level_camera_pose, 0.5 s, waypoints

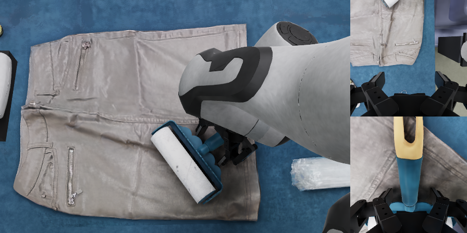R 75 848 246, -31 92 -23, 59 0 -81, 65. L -247 553 172, 1 100 0, -1 0 -100, 85. Camera 869, 0 94 34, 100 0 0
R519712311469592477559500419065 L438638293501600500499500400085

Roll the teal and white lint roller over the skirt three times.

R519711311469592477560500420025
